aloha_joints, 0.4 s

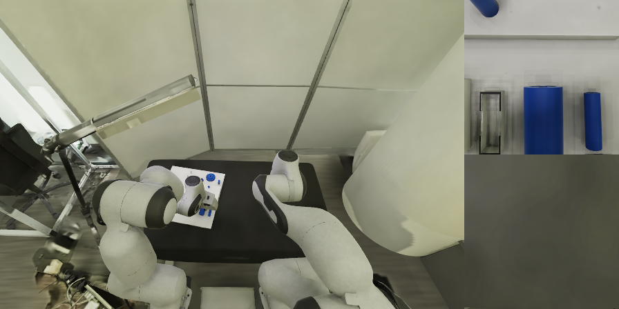R joints 1 -38 1 -159 1 121 45, 332 -240 307, 1 0 -100, 2 -100 0, 78. L joints -8 10 -7 -155 5 166 37, 388 136 76, 1 0 -100, -21 -98 0, 45. Camera -121 -32 1116, 66 -2 -75, -3 -100 0
[-0.146, 0.181, -0.120, -2.707, 0.086, 2.893, 0.646, 0.58, 0.017, -0.668, 0.017, -2.770, 0.011, 2.114, 0.790, 0.99]

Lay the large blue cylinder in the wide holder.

[-0.175, 0.315, -0.084, -2.643, 0.128, 2.958, 0.609, 0.58, 0.017, -0.668, 0.017, -2.770, 0.011, 2.114, 0.790, 1.00]
